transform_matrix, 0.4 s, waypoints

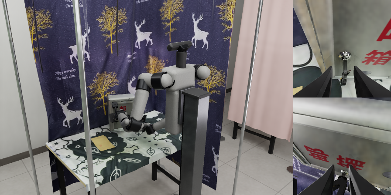R 458 54 141, 97 6 25, 26 -12 -96, 20. L 499 137 141, 79 -40 -47, -42 -90 7, 31. Camera -1025 1100 959, 72 -60 -34, -64 -77 0
right matrix: 0.032 0.260 0.965 0.458 -0.991 -0.120 0.065 0.054 0.133 -0.958 0.254 0.141; gripper: 0.020
left matrix: 0.452 -0.422 0.786 0.499 -0.143 -0.904 -0.403 0.137 0.881 0.070 -0.469 0.141; gripper: 0.031

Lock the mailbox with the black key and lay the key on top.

right matrix: 0.032 0.258 0.966 0.458 -0.991 -0.119 0.064 0.054 0.131 -0.959 0.252 0.141; gripper: 0.019
left matrix: 0.458 -0.423 0.782 0.499 -0.143 -0.903 -0.405 0.136 0.877 0.073 -0.474 0.140; gripper: 0.000
